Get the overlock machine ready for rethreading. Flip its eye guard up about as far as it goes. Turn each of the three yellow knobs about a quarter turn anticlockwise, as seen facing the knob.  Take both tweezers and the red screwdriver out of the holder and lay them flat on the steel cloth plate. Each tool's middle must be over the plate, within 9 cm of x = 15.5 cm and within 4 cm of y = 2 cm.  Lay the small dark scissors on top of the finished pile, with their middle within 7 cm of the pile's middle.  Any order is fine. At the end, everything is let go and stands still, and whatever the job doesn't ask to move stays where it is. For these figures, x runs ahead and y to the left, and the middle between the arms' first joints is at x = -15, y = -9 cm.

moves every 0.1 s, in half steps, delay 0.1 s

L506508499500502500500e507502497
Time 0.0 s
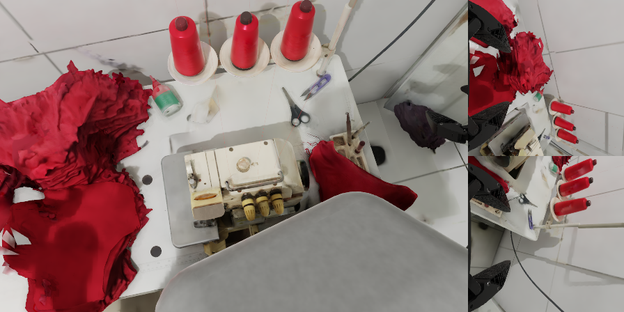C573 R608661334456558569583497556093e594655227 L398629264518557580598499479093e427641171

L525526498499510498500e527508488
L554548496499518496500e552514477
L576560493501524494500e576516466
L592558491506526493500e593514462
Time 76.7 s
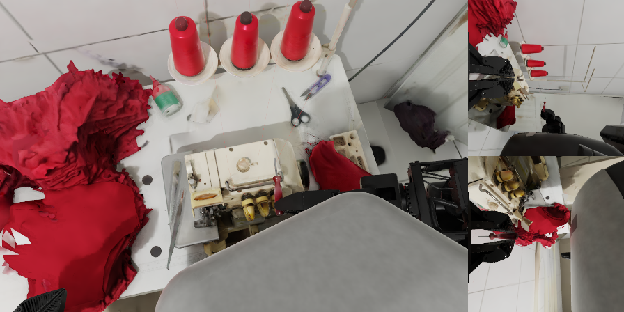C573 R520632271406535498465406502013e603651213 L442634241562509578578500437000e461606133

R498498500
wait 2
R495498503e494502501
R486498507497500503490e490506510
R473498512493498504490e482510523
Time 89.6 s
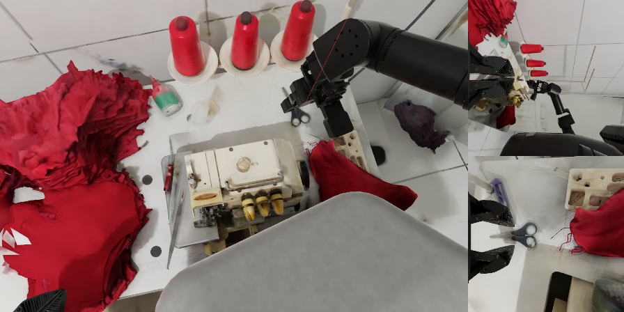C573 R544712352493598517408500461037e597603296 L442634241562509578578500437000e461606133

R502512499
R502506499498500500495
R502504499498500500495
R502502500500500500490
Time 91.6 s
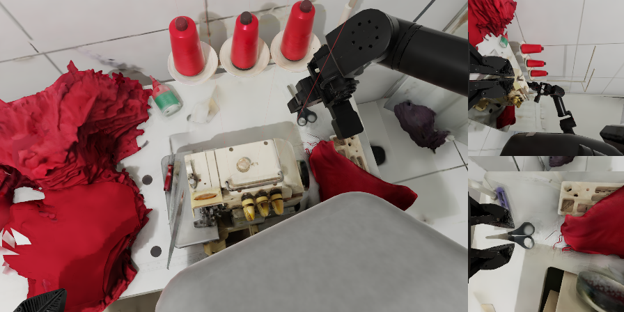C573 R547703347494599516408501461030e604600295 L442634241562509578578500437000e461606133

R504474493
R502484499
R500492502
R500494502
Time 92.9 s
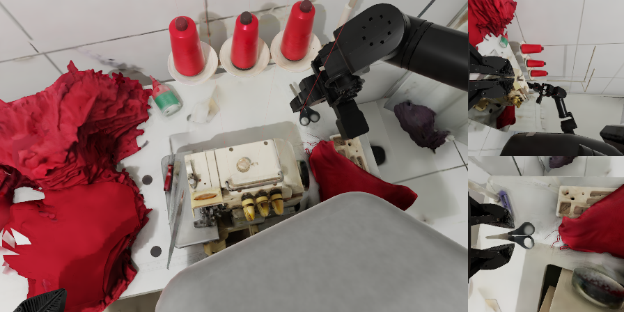C573 R547699346493598516408500460030e607597294 L442634241562509578578500437000e461606133

R534492469506482493500e533462491
R544494444504476493500e545448484
R553496422501472494500e553444475
R551500403497474497500e554446469
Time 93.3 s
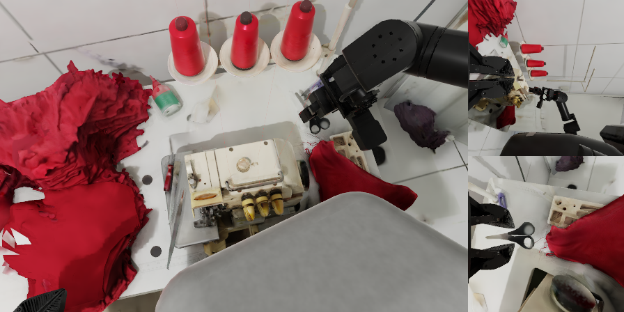C573 R553698338494598518414504449030e613590291 L442634241562509578578500437000e461606133

R544502397492478498500e548454468
R529502408494484501500e537466472
R516500438495490503500e525480479
R509500471e512492491
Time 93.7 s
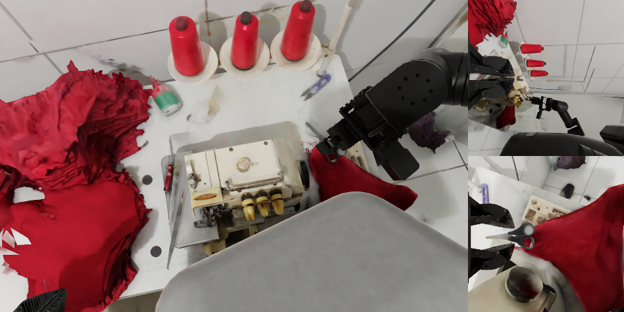C573 R560698319492599513422501437030e622582286 L442634241562509578578500437000e461606133

R503500497
hold
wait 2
R517504488e510500490
R550510454501496496500e540500462
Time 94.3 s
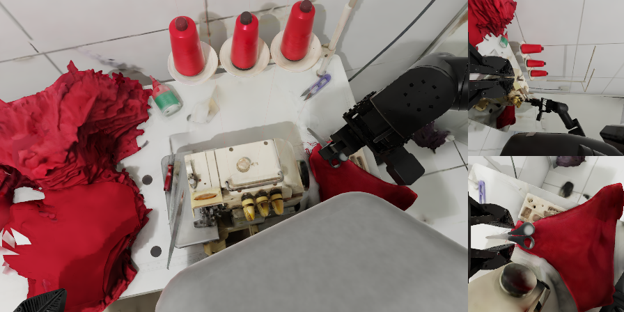C573 R561698317491599512423501436030e625581283 L442634241562509578578500437000e461606133

R576516411501492496500e570504430
R567516380500490502500e579510407
R536508379498492508500e569514405
R509500416498496508500e544512434
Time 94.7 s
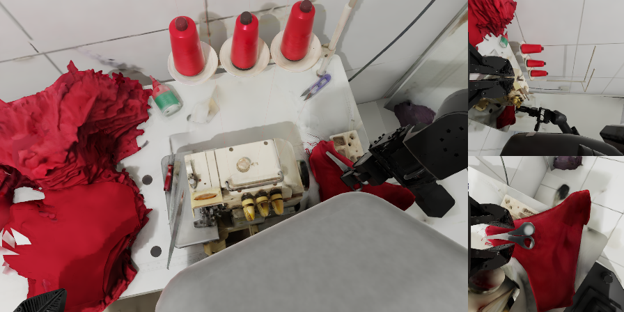C573 R573700300491599513427502432030e635582272 L442634241562509578578500437000e461606133

R498498465e517506471
R499498496
hold
hold
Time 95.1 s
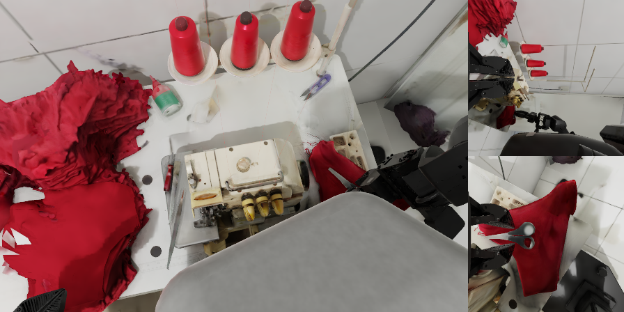C573 R574700293488599512427500431030e640584265 L442634241562509578578500437000e461606133

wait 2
R500510498
R500516498
R500522498
R502522499
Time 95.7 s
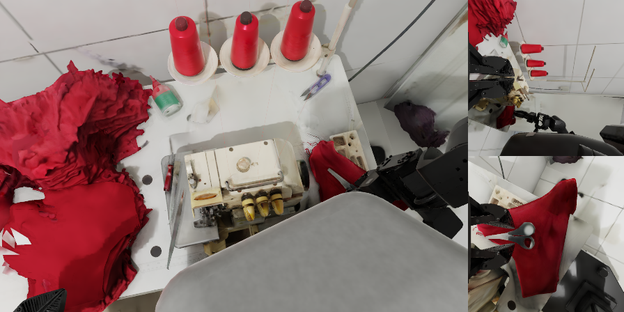C573 R574702293488598513428500431030e640584265 L442634241562509578578500437000e461606133

R502522499
R502522499
R502516499500500500514
R502508499500500500511
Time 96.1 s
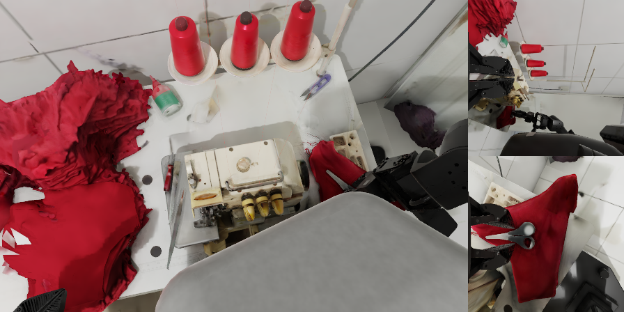C573 R574706293488598513428500431031e639585267 L442634241562509578578500437000e461606133

R500502498500500500508
hold
hold
hold
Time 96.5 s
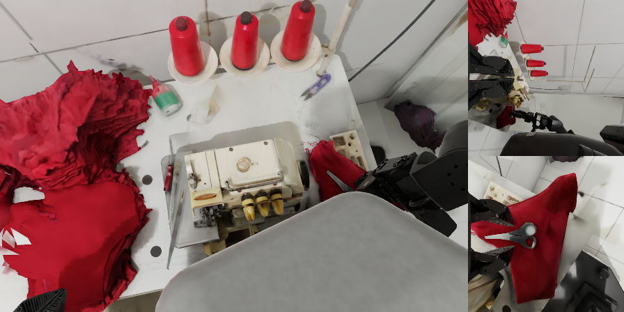C573 R574706293488598513428500431040e639585267 L442634241562509578578500437000e461606133

hold
R500488500
R500476500
R497468503
R496468507
R497468505
